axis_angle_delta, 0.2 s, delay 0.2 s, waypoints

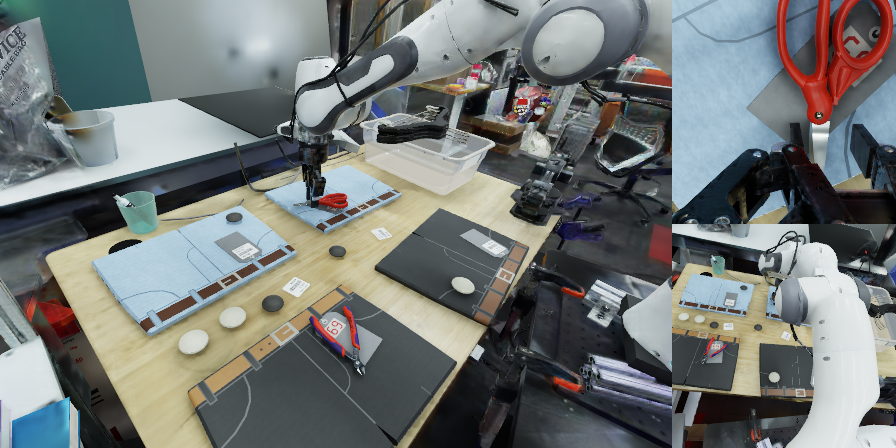R 755 -14 37, -2 1 -100, -79 62 3, 40. Camera 308 608 481, 42 -71 -56, -83 -55 7

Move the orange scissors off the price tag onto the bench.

position: 0.5 0.1 -0.3; rotation: -0.35 -0.93 0.08 1.5; gripper: 4.0
